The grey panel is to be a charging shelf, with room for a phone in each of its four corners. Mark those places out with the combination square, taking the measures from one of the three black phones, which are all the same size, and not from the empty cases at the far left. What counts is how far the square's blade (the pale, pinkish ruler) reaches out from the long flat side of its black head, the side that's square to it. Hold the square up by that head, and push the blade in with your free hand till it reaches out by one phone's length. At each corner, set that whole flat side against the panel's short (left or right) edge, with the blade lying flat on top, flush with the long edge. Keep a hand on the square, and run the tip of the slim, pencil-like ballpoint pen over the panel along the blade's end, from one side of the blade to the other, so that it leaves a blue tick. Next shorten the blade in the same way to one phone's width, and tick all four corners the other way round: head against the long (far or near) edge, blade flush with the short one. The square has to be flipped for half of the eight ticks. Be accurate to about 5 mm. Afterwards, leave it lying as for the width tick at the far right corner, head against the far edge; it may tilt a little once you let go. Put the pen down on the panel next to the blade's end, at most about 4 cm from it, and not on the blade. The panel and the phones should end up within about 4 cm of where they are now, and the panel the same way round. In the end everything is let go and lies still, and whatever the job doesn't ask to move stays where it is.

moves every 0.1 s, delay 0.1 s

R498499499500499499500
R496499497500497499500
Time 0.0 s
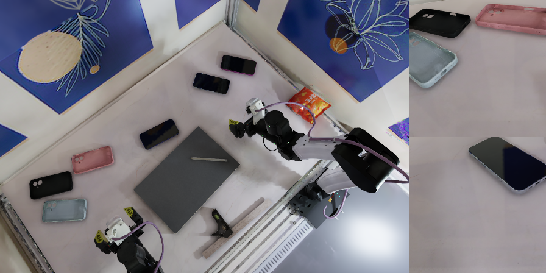C573 R534733345436544563574512566093 L424730251433538564572515567093

R489497491500493496500
R482495486500488494500
R472491478500481492460
R466485474501477492460
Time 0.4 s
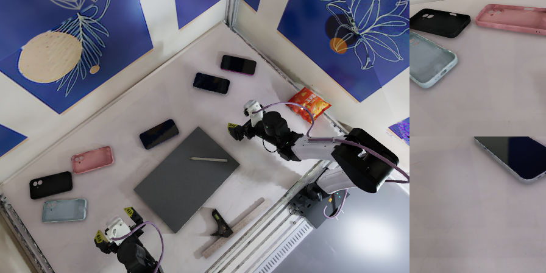C573 R532735343436549559571510569084 L424730251433538564572515567093

R463486468501474491460
R463491463500473490479
R475495470500480492489
R477497469500480492500
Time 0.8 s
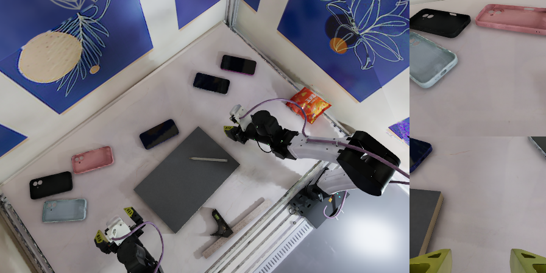C573 R522733334429555544555505583034 L424730251433538564572515567093

R476498466500480492500
R476494470500481494500
R474495467500480495500
R476500465499480493500
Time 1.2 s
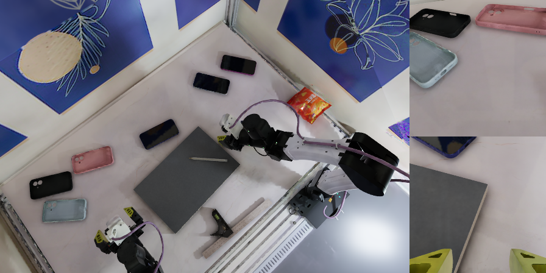C573 R515733326427560531540501592033 L424730251433538564572515567093

R478502466499482494500
R477505464499482493500
R480506466499483494500
R483505471499485495500
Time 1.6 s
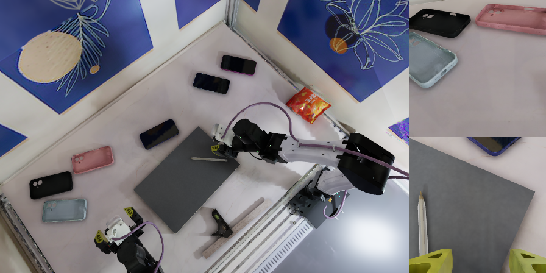C573 R509734316426565519525500597033 L424730251433538564572515567093

R485504475499487496500
R487504478499488496500
R486503480499489497500
R488505483499491498500
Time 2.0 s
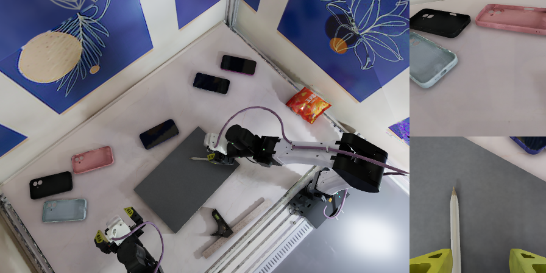C573 R505736309428568511514499599033 L424730251433538564572515567093

R491507487499493499500
R492507489499494499500
R492505491500494500500
R492503492500495501500
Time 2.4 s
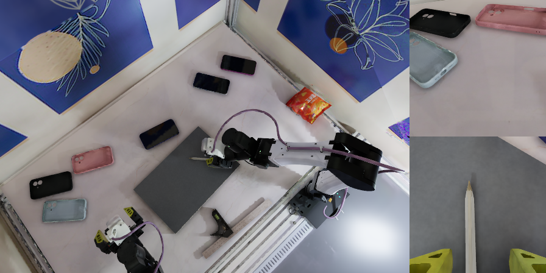C573 R504739306430571508510499599033 L424730251433538564572515567093

R492503494500495502500
R491504495500496503500
R491503496500496503500
R492501495500496503500
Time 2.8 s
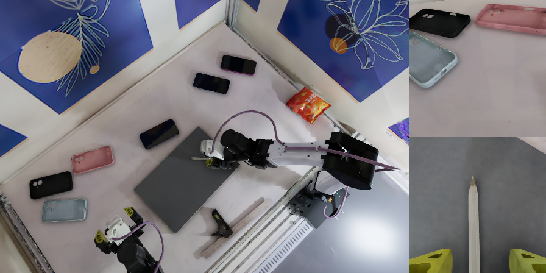C573 R504741306430571507509499600033 L424730251433538564572515567093

R494499495500496503500
R494498495500496503500
R495499495500496503500
R495499494500496502500
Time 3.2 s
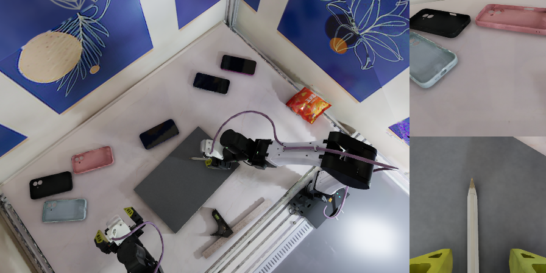C573 R503741306430571507509499600033 L424730251433538564572515567093

R496500495500497502500
R498501496
R499501498
hold
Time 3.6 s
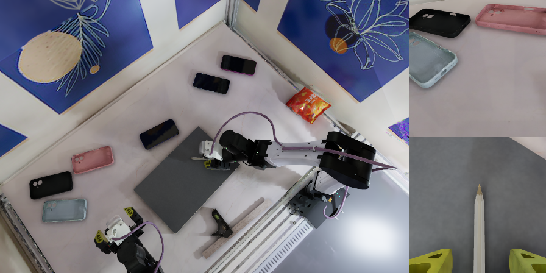C573 R502741305428569505506499600033 L424730251433538564572515567093

hold
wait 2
R501503500
R501506500
R501509500
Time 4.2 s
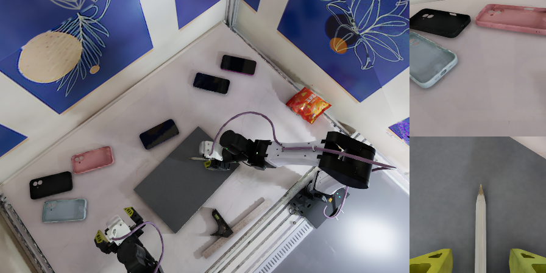C573 R502741305428569505506499600033 L424730251433538564572515567093

R501509500
R501508501500501500500
R500506501
R499505501
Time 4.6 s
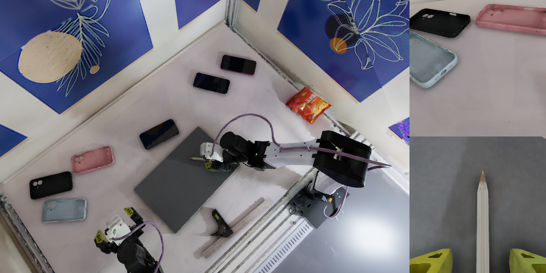C573 R503745304429570504506500600033 L424730251433538564572515567093

R499506501
R499504501
R501504501
R503504501
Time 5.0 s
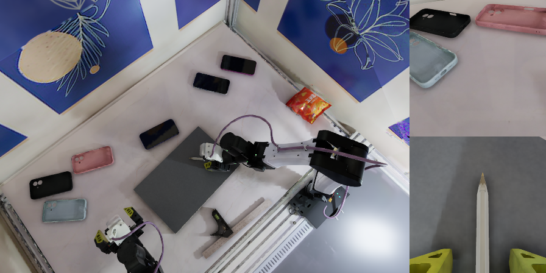C573 R502745304427568505506499600033 L424730251433538564572515567093

R503504501
R503504501
R503504501
R503504501
R503504501
R503504501
R503504500
R503504501
R503504500
R503504500
R503504500
R503504500
R503504500
R503504501
R503504501499501497500
R504505500499501497500
R504505500499501497500
R504505500499500497500
R504505500
R504505499499500497500
R503505499
R503505499499500497500
R503505499
R503504499
R503504499
R503504499
R503504499
R502504499
R503504499
R503504499
R503504499
R503504499
R503504499
R503504500
R503504500
R504505500499501497500
R504505500499501497500
R504505500499501497500
R504505499499500497500
R504505499499500497500
R504505499499500497500
R504505499499500497500
R504505499499500497500
R504505499499500497500
R504505499499500497500
R504505499499500497500
R504505499499500497500
R504505499499500497500
R504505499499500497500
R504505499499500497500
R504505499499500497500
R504505499499500497467
R504505499499500497467
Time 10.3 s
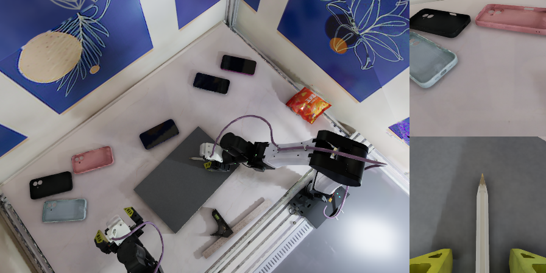C573 R502745304427568505506499600023 L424730251433538564572515567093

R504505499499500497487
R504505499499501497494
R504504499499501497494
R504504499499501497494
R504500500499501497494
R504495500499501497494
R503488499499501497494
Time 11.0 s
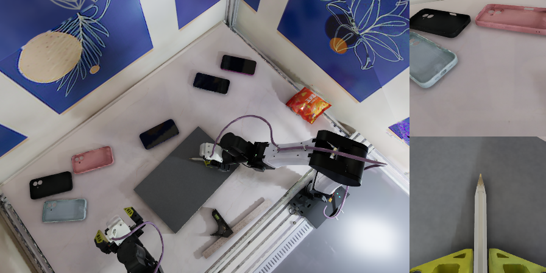C573 R502745304427568505506499600007 L424730251433538564572515567093

R501480497499502498494
R495475489500506499494
R488470482501511500494
R479467473501515503494
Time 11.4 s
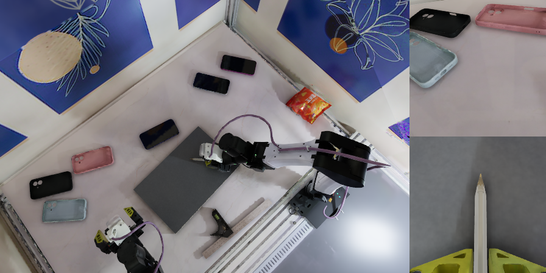C573 R503745303431572506509500600007 L424730251433538564572515567093

R474466469501519505494
R475466477501519507494
R473465479501522509494
R470464481502526511494
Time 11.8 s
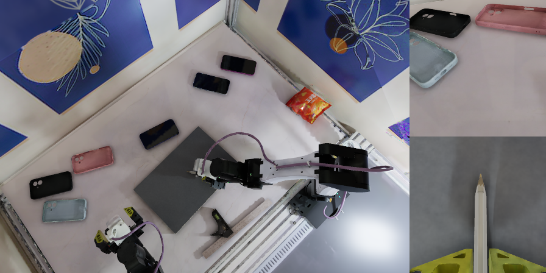C573 R500744289437576513519499598007 L424730251433538564572515567093

R471465487502523512494
R473469483502523512494
R476471484502524511494
R476474485502523511494
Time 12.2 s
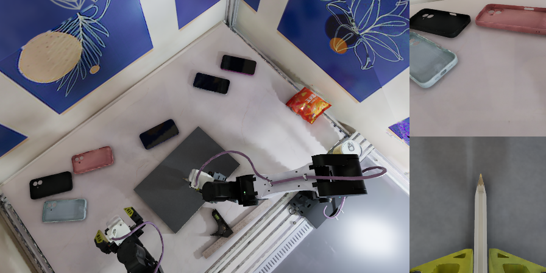C573 R496742281440576526536496593007 L424730251433538564572515567093

R478476483501519512494
R483484492501516511494
R485489498501513511494
R484486501500509511494
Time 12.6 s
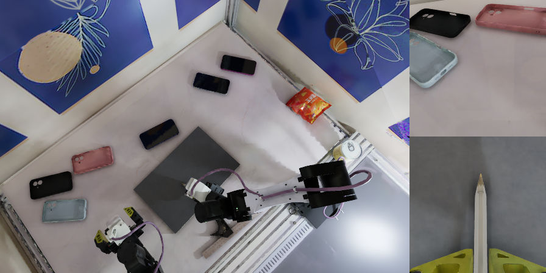C573 R493744275444575536549494587007 L425730251433538564572515567093

R484486501500506511494
R484490501499504510494
R485493501500503510494
R486495500499502509494
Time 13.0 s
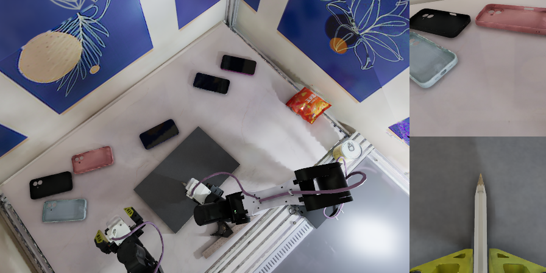C573 R493745275444573540553495584007 L425730251433538564572515567093

R488496499499502507494
R490498498498501506494
R492501498498501506494
R493500497498500505494
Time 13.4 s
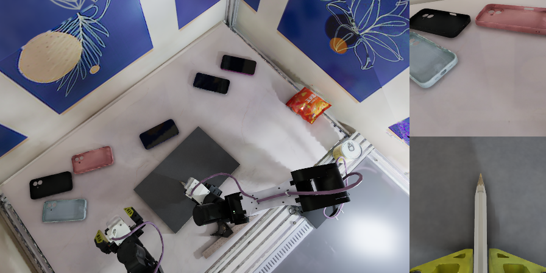C573 R491745276443571542555496583007 L425730251433538564572515567093

R494501497498500504494
R495502497498499503494
R495502497498499503494
R496502497498499503494
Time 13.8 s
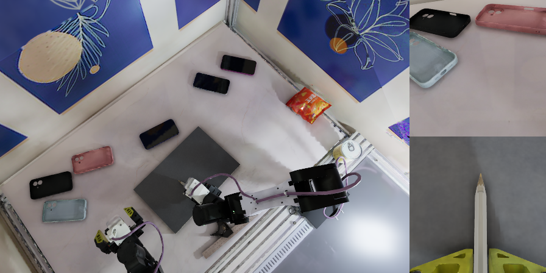C573 R490745276442569542555496583007 L425730251433538564572515567093

R496502496498499502494
R496502496498499502494
R496502496498499502494
R496502497498499502494
R497502497498499502494
R496502496498499502494
R497502496498499502494
R496502496498499502494
R496502497498499502494
R496502497498499502494
R497502497498499502494
R497502496498499502494
R497502496498499502494
R496502496498499502527
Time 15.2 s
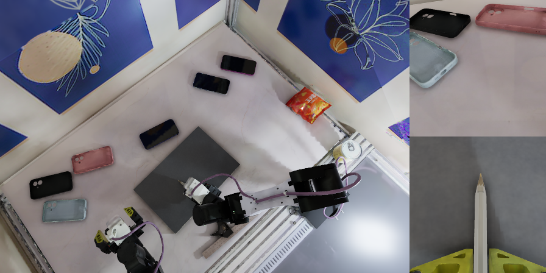C573 R490745276441569542556497583007 L425730251433538564572515567093

R497502497498499502527
R497500496498499501519
R498499495497498501500
R498493495497498500500
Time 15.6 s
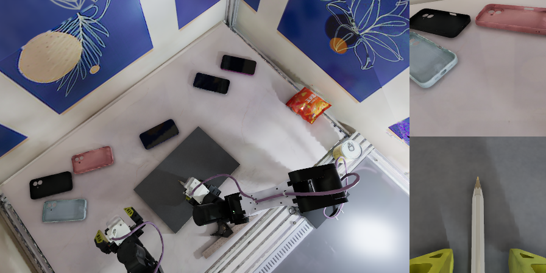C573 R490745277441568544557496582033 L425730251433538564572515567093

R498486495497498500500
R499479494497496500500
R499471493497495500500
R502470491498489500500
R503468491499485500500
R504469491501480501500
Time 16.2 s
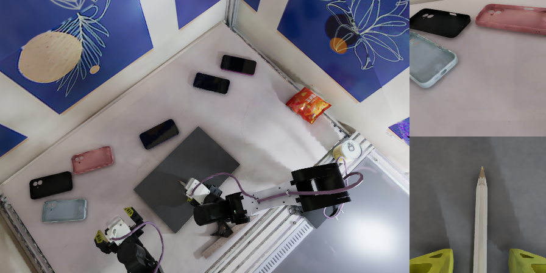C573 R492745275442571539552496585033 L425730251433538564572515567093

R504468490503476502500
R503467490504473504500
R500467490504471505500
R497466488504470507500
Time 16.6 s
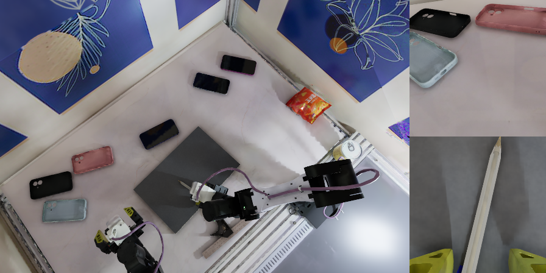C573 R498745273440576527533492594033 L425730251433538564572515567093

R495466487504470508500
R495466486505469508500
R494465486505469508500
R494466486505468508500
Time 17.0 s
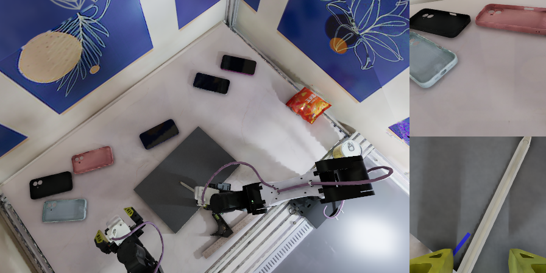C573 R502745271438578513506489599033 L425730251433538564572515567093

R494465486506469509500
R495465487506469509500
R496465487507469509500
R497466488507469508500
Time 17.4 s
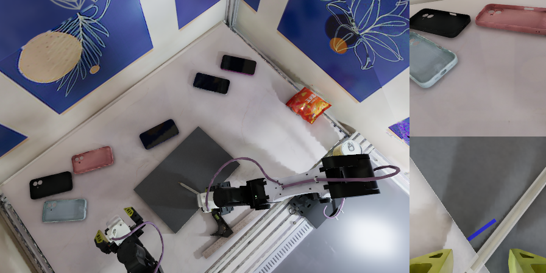C573 R504745267439579498478486597033 L425730251433538564572515567093

R498468488508469507500
R498469488508469507500
R497467488508469507500
R494465488507469507500
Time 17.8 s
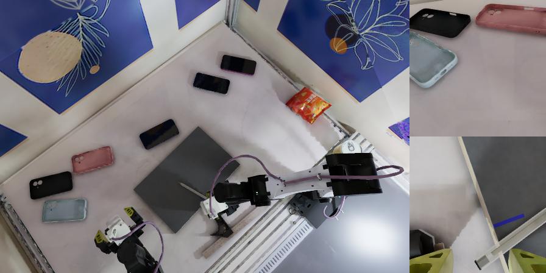C573 R507745265444582487453482586032 L425730251433538564572515567093

R494465486507468507500
R495466486507468506500
R496468486507468506500
R495469488508469505500
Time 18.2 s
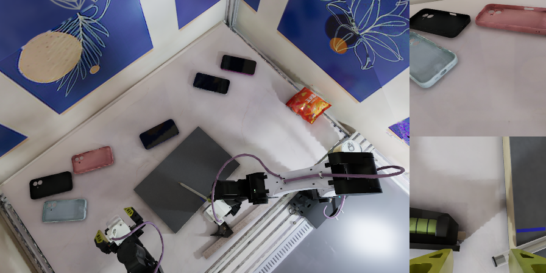C573 R509744262452585477430479568032 L425730251433538564572515567093

R496472489508469505500
R497476490508470503500
R499480490508470502500
R500481489508470501500
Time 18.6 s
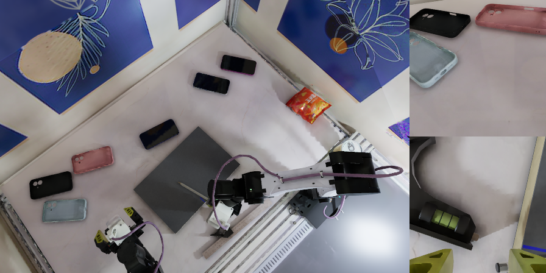C573 R510742260461588472414476545032 L425730251433538564572515567093

R500480488508470501500
R500480489508470500500
R501480487507469500500
R502482487507469499517
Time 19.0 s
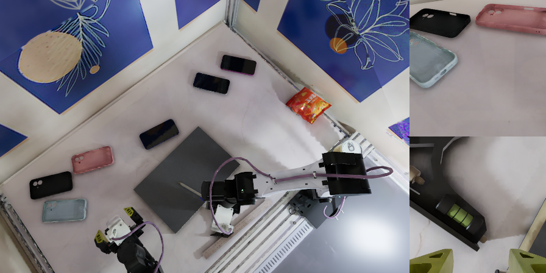C573 R511741258472592471405478520032 L425730251433538564572515567093

R504483488508469498517
R504483488508470498509
R504483490509470498500
R504484493510471497500
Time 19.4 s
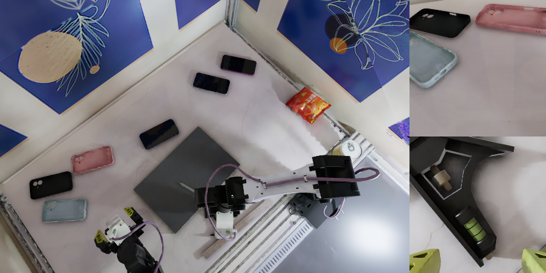C573 R512741254486595471402483492049 L425730251433538564572515567093

R504485495511471497500
R505485496511472496500
R506485497510473496500
R506485498509476496500
